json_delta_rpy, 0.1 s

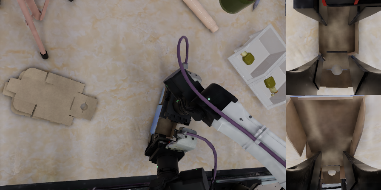R 271 -52 14, -2 0 -100, -32 -95 1, 41. L 201 -23 28, 71 -21 -68, -30 -95 -2, 49. Camera 302 199 703, 5 -24 -97, -1 -97 24

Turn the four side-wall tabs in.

{"right": {"grip": 0.44}, "left": {"position": {"x": -1.8, "y": 0.5, "z": 0.2}, "grip": 0.44}}
